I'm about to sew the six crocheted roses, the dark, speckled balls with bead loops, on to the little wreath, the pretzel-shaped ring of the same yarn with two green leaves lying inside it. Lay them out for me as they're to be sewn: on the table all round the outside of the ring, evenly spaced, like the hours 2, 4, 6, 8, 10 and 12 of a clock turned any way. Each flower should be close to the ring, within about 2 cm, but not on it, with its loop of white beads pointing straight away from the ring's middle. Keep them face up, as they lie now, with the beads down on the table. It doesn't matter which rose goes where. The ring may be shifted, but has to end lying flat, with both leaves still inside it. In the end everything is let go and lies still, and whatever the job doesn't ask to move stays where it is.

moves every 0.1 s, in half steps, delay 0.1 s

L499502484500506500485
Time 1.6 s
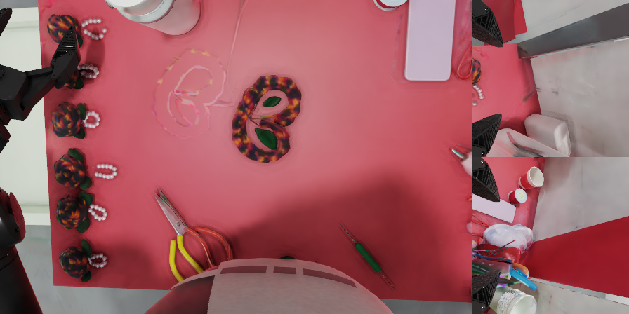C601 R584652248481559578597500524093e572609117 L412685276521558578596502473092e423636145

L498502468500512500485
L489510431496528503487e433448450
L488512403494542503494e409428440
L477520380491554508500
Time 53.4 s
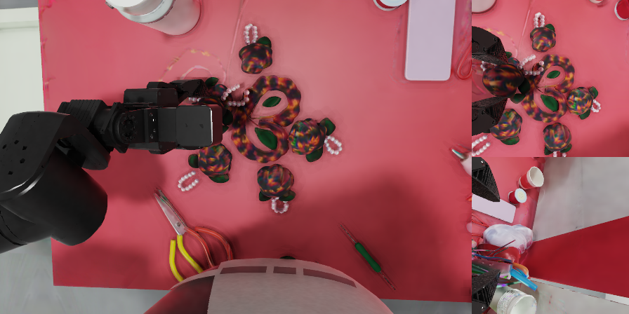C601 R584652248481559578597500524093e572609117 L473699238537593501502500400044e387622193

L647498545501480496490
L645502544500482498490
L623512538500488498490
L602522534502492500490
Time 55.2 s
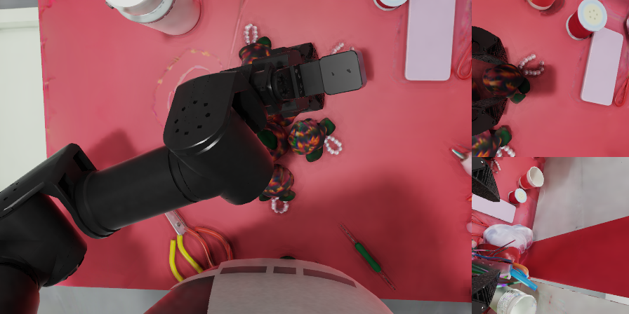C601 R584652248481559578597500524093e572609117 L512712252538592508519501402044e426642202

L500504498
hold
hold
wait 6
L500500500500498500514
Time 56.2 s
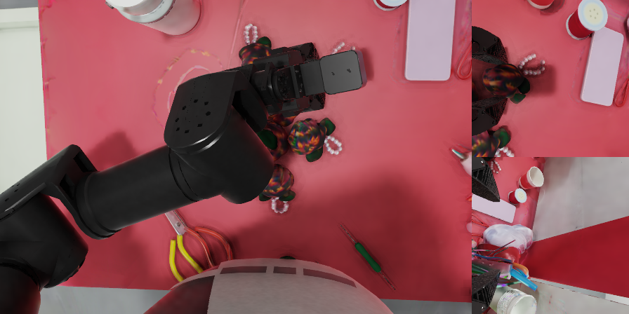C601 R584652248481559578597500524093e572609117 L512713252539592509519501402044e427642201

L500498500500500500514
L500484500500500500512
L503468504502500500505
L501442508
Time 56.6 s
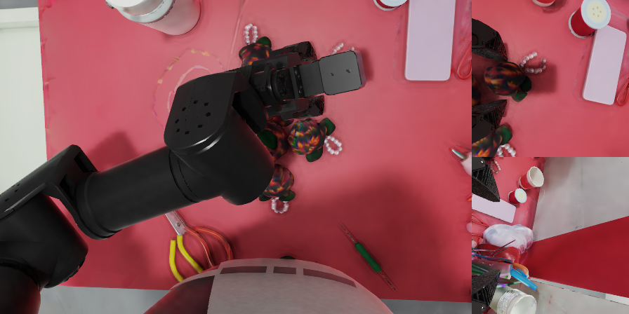C601 R584652248481559578597500524093e572609117 L512711250538592508520500402056e426642202

L495426507
L466426502506506497500
L436438494504508499500
L398458487502508502500
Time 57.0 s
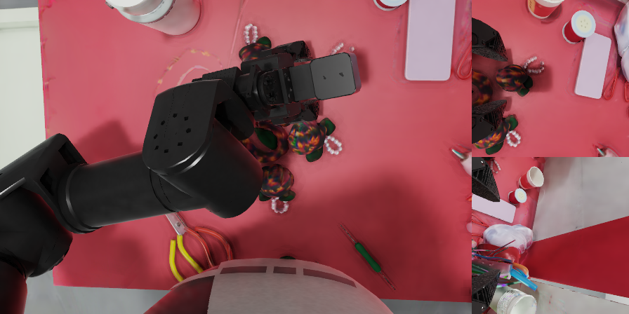C601 R584652248481559578597500524093e572609117 L505699249538592507518500402056e417638204

L385466483504510499500e385466453
L368476480502510500500e379458429
L369480474502510500500
L368480478502508502500
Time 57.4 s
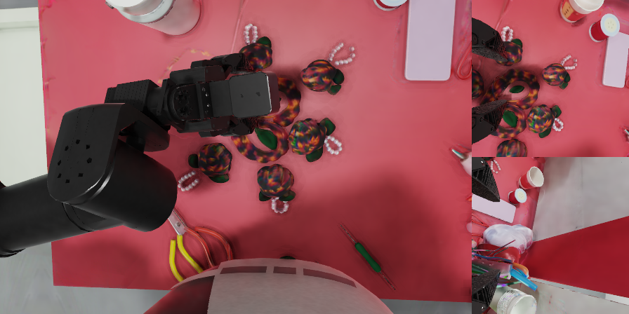C601 R584652248481559578597500524093e572609117 L481694244540592503509500400056e396629194

L366478479502508502500
L366478483502508502500
L366478483502508502500
L386482487505506503500
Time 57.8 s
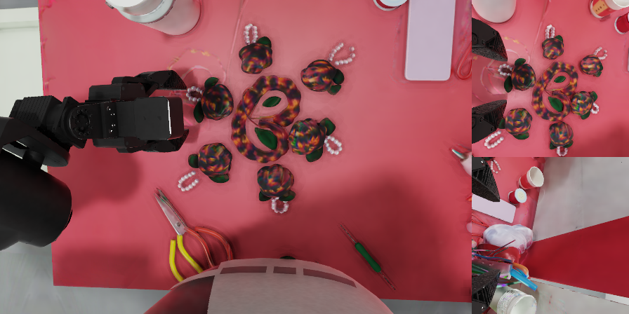C601 R584652248481559578597500524093e572609117 L456691237541591500502499400056e377611181

L401486492505504505500
L435490492
L457492498
L482494499
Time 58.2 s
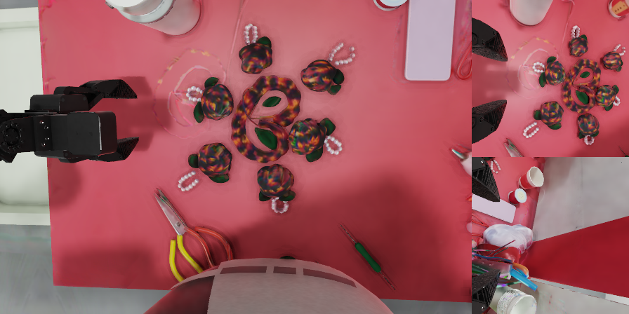C601 R584652248481559578597500524093e572609117 L442689235540592501501500400056e368595175

L493498503
L501498504
L503496504
L503496504
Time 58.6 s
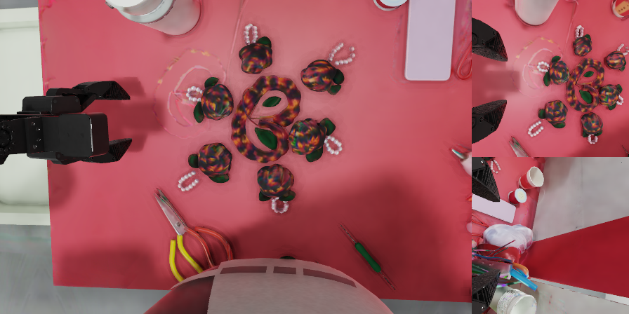C601 R584652248481559578597500524093e572609117 L441689235539592501501501400056e368593175

L503496504
L503496504
L503496504
L501498504
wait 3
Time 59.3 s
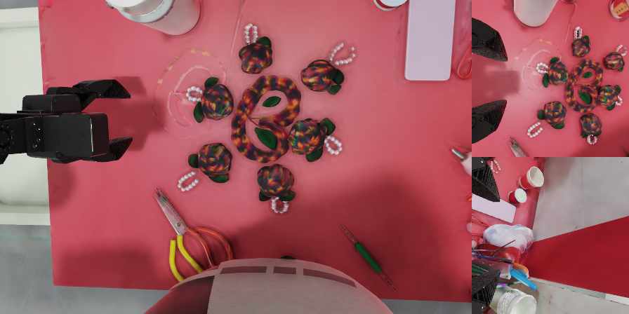C601 R584652248481559578597500524093e572609117 L441688236539592501501501400056e368593175

hold
hold
hold
hold
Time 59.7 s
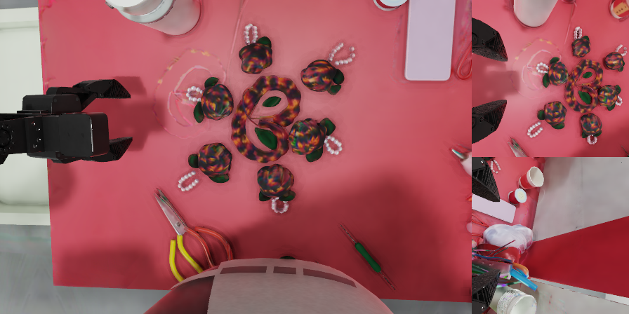C601 R584652248481559578597500524093e572609117 L441689236539592501501501400056e368593175

hold
hold
hold
hold
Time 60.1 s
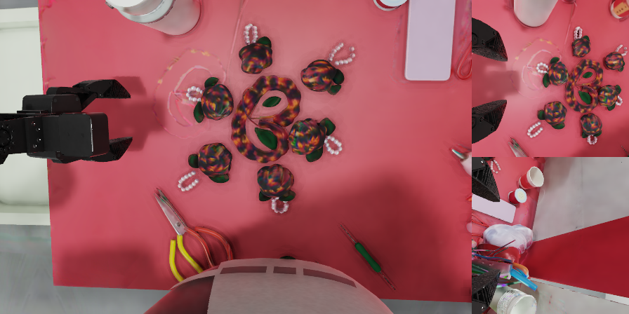C601 R584652248481559578597500524093e572609117 L441689236539592501501501400056e368593175

hold
hold
hold
hold
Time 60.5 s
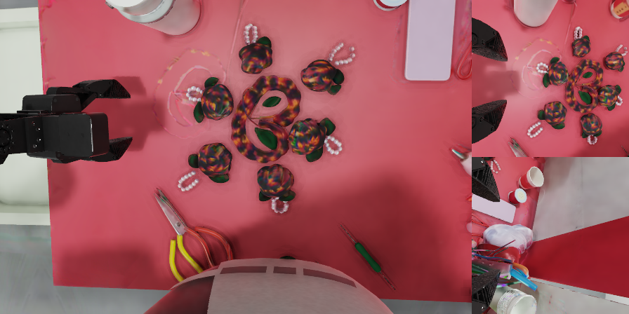C601 R584652248481559578597500524093e572609117 L441689236539592501501501400056e368593175

done
